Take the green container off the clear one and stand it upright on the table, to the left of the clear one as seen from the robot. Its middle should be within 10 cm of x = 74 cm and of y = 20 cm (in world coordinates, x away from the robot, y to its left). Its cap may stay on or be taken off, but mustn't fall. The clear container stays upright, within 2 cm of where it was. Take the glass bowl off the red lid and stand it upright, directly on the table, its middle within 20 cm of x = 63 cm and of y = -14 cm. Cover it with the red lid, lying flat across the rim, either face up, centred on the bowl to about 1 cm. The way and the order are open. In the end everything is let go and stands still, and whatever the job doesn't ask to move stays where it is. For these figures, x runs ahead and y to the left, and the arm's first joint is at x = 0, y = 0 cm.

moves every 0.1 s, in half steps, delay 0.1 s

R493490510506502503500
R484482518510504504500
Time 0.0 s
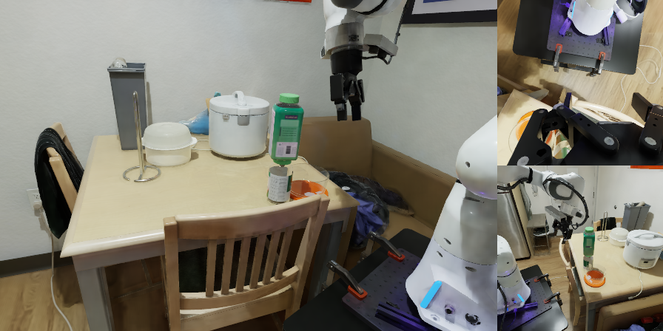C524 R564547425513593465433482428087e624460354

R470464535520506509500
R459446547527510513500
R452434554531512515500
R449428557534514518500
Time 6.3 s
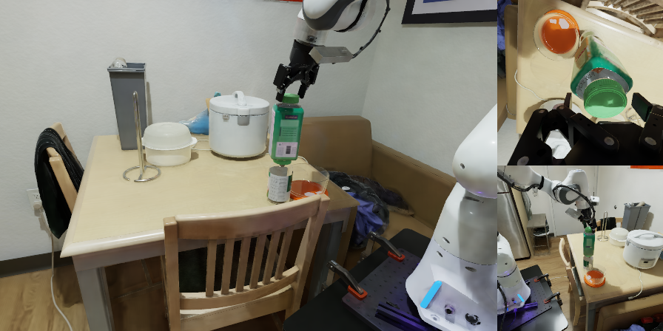C524 R533545471485597520422501438087e613458363

R497494491
R497496494
hold
hold
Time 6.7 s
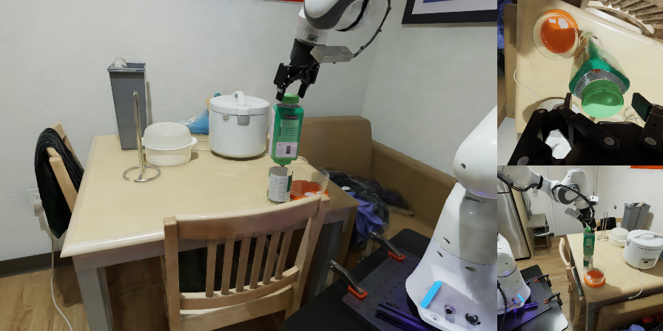C524 R533544470484597520422500437087e613458362

hold
hold
R499502501500502500460
R499502501500502500460
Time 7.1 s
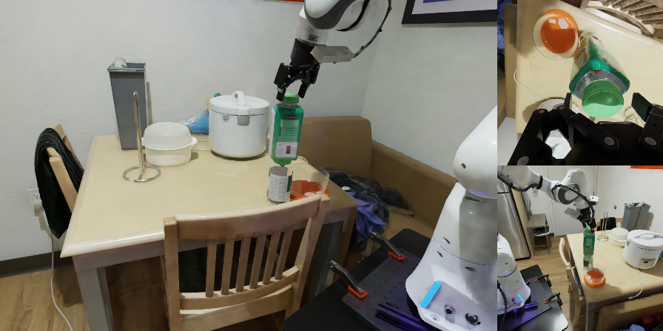C524 R533544470484597520422500437085e614458362

R499502501500502500460
R499502501500502500460
R499500501500502500460
R499500501500502500460
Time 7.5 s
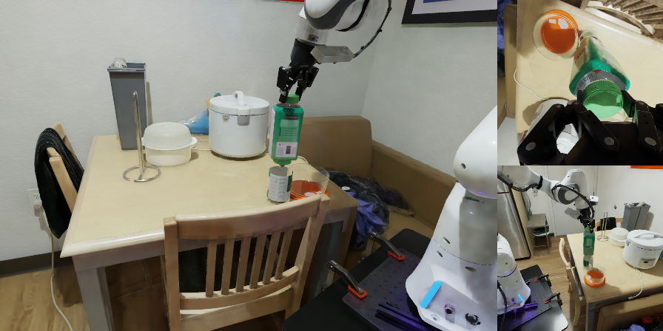C524 R533544470484597520422500437058e614458362

R499502501500502500460
R499502501500500500460
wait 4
R499486501
R499472501
R487450501
R474426502
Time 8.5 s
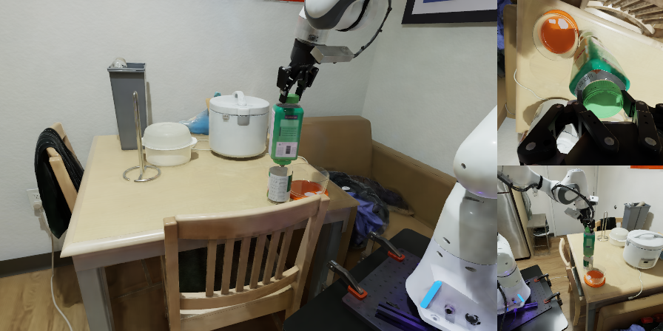C524 R533544470484596521422500438058e613458362

R448428500
R426440501
R409464504
R402482508
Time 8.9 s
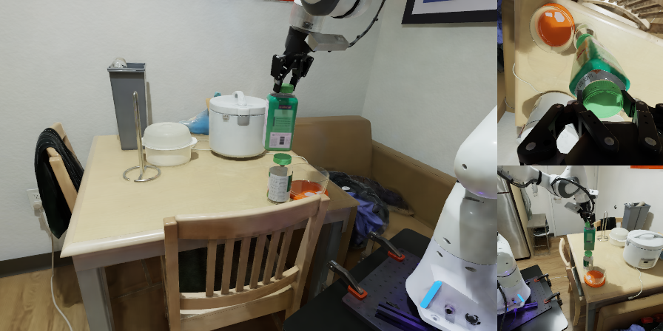C524 R526537470483596522422500437058e612458363

R399496514
R401502518496498496490
R403508518497496497490
R405512519499494496490
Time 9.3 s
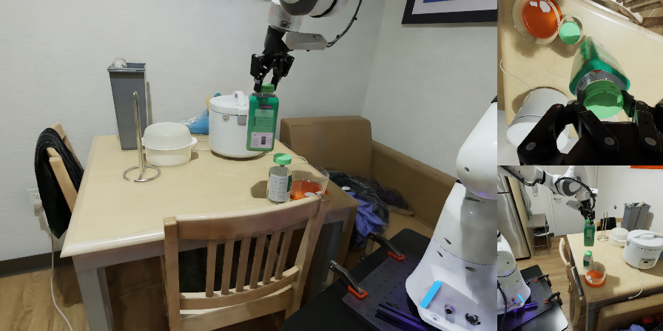C524 R512538469483596520423499437058e605458369

R408518519500492497490
R406522521501490499490
R408526522501488499490
R408526522501488499490
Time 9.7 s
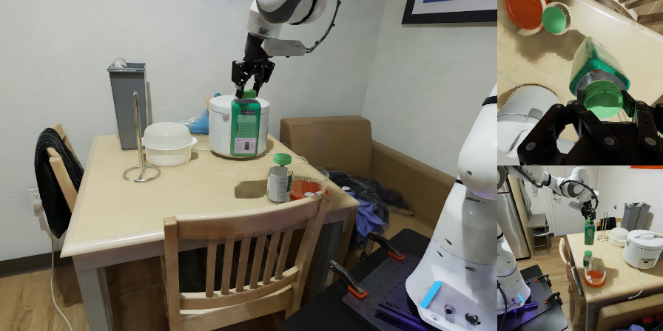C524 R499544470482597518425499434058e597459377

R408526522503488497490
R406526524504488499490
R406528524504486499490
R408528525504486499490
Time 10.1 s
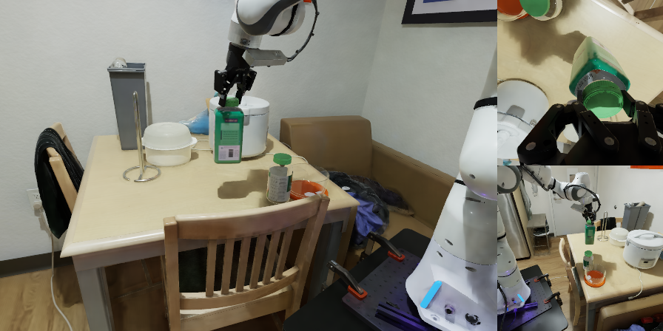C524 R487550470481597517429498430058e589462383

R408528525503486497490
R408528525504486499490
R406528526504484499490
R406528526504484499490
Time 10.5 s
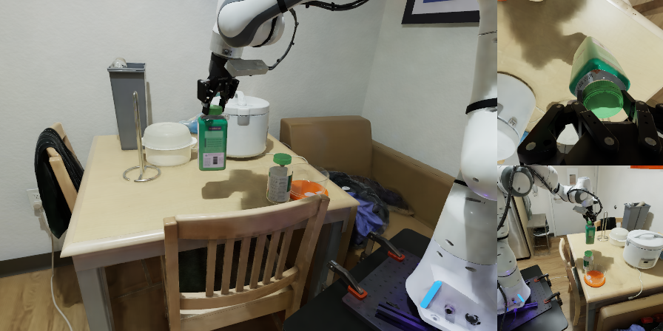C524 R475557471480597515432498426058e580467390

R406530526506484497490
R406532526506484497490
R413542525506484497490
R420550524504484499490
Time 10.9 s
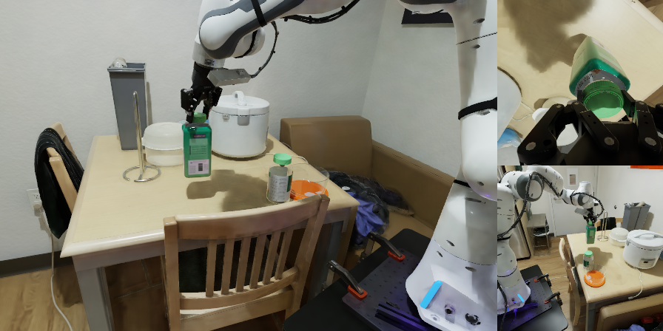C524 R463564472480597515437498423058e572473395

R436556526504486499490
R451556525504488499490
R464540523504492499490
R474532519504492499490
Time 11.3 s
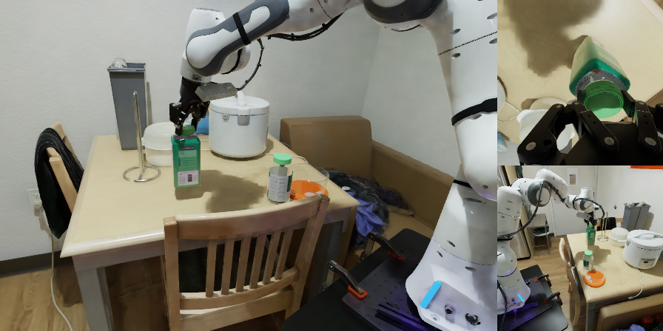C524 R455575472479597513440498420058e565480400

R483522517506494500490
R487514515507494499490
R490510513506494497490
R493508513506494497490
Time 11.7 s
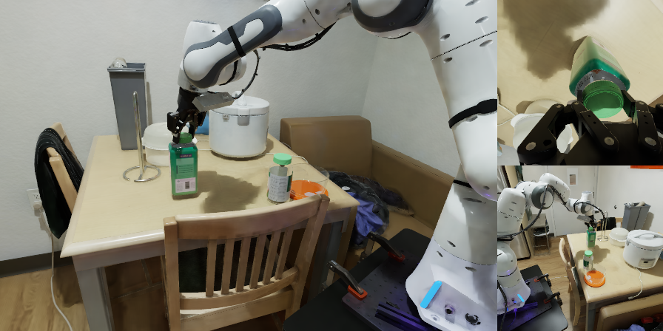C524 R453581473479597513440498420058e562484402

R493506513504494499490
R494506514504494499490
R496506513504494499490
R496504513504494499490
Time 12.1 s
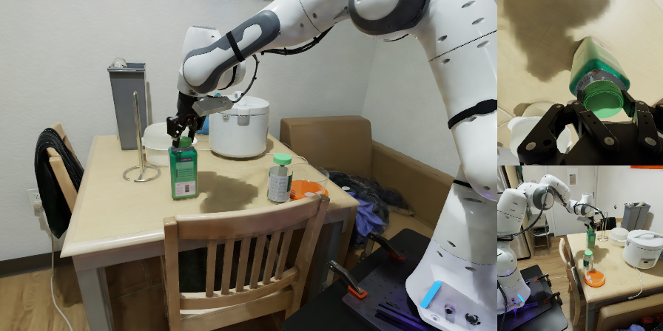C524 R453584473479597513440498420058e562485402

R497502514504494499490
R498502513506494497490
R498502513506494497490
R498502513506496497490
R498502513504496499490
R498502513504496499490
R500502511504496499490
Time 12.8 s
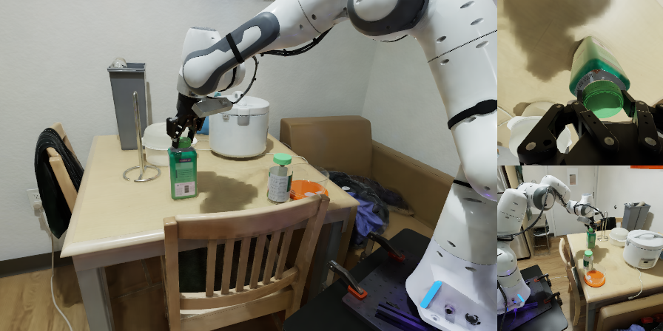C524 R452584473479597514441499419058e561485403

R500502508
R501500507
R500500506
R501500504
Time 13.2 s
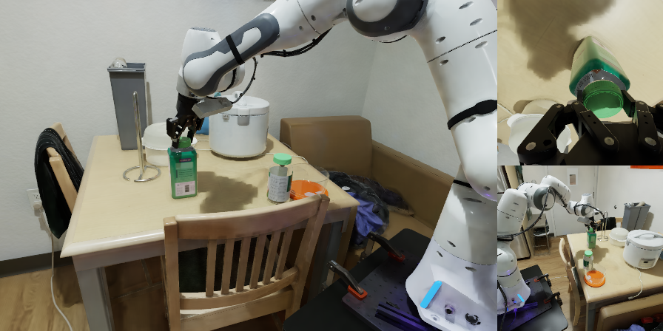C524 R452584474479597515442500419058e561485403

hold
hold
hold
hold
R501500499499500499524
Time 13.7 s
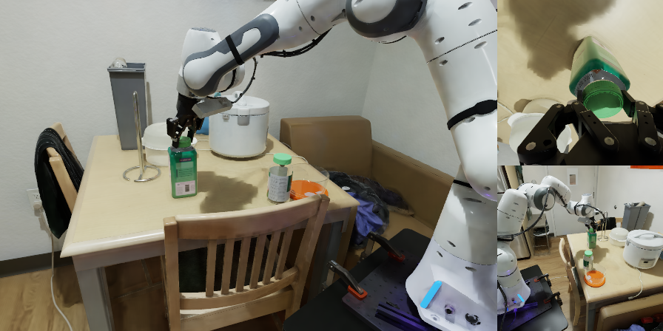C524 R452584475479596515442500418058e561486403

R503500497499500499524
R503498497499500499524
R501498496499500499518
R500496494499500499509
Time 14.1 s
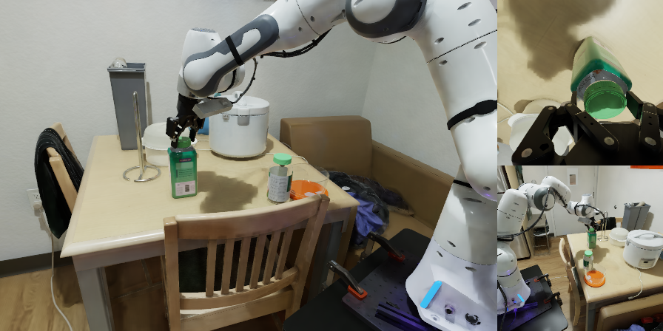C524 R452585475479597515442500418077e561486403

R499494496
R503482494
R507470493
R524456482
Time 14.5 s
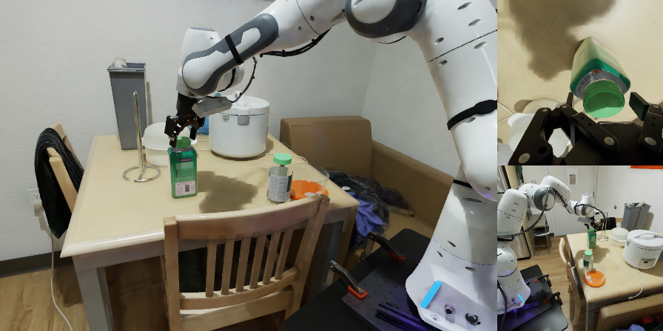C524 R452584475479597515442500418082e561485402

R543444467
R567450452
R588462435
R605474433499498499500
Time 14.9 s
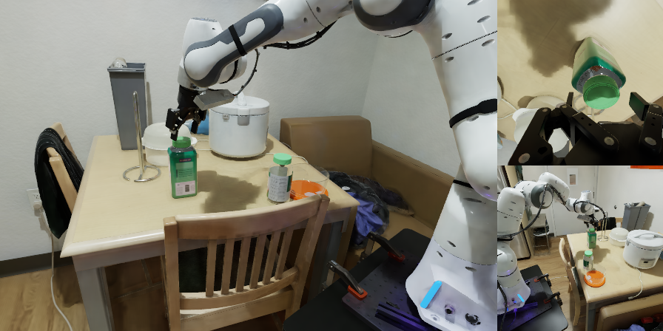C524 R454578473480597516442501418082e564482400

R613480436500494500500
R618478447500488500500
R621478458500484500500
R621474467500480500500
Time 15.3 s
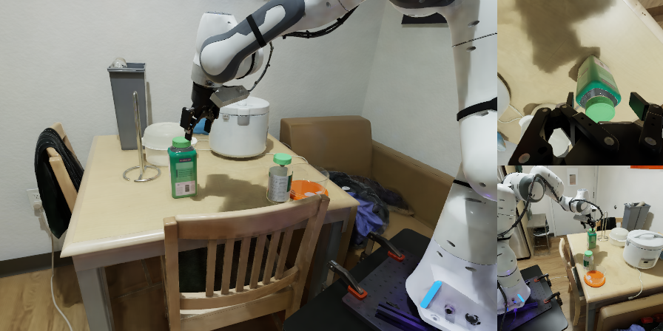C524 R467575468482597515446503416082e572473395

R617472471500478500500
R612472472500476500500
R609472472500474500500
R608474474501474499500
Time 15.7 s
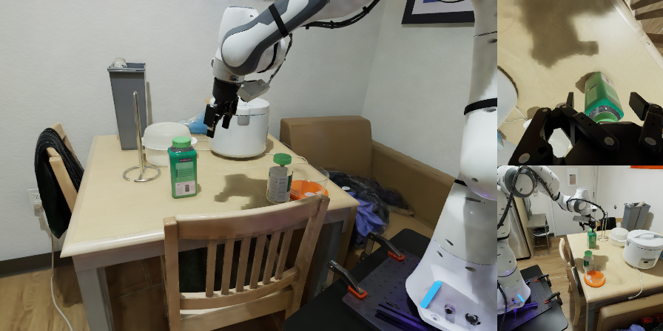C524 R482571467484598514456505410082e581467390

R609474472500474497500
R611478471500474497500
R612482472499474496500
R614488474500474494500
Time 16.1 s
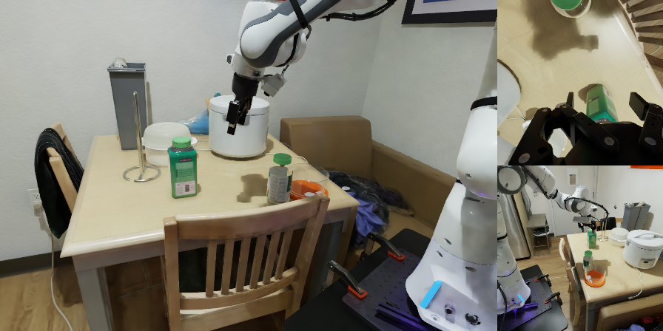C524 R496568467485598513469507405082e589463385

R614494477501474496500
R611502477501474496500
R609508475500474497500
R609516475500474497500
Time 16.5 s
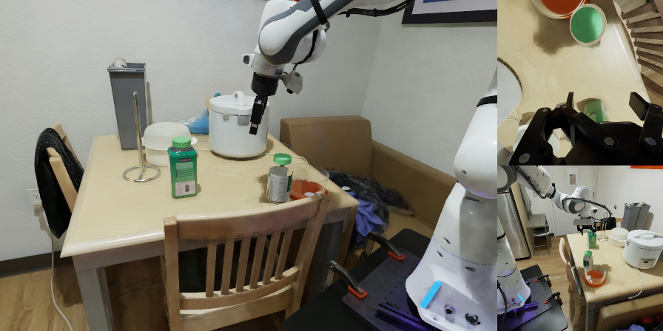C524 R512568467489599511485510402082e596460379

R607522475500474497500
R602530477501476499500
R597534479501476499500
R591540482503478500500
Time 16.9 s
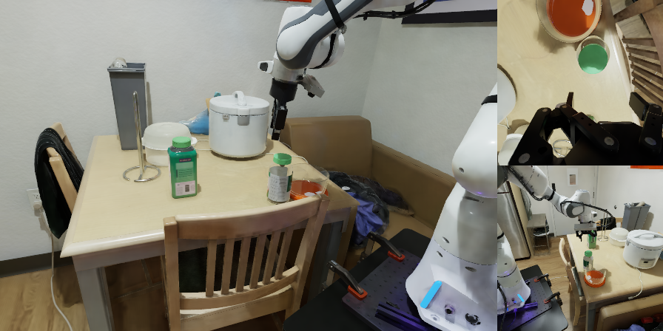C524 R527572467492599509499509400082e600459376

R588546485504478501500
R584550486506478500500
R582552487506480500500
R582552487506480500500
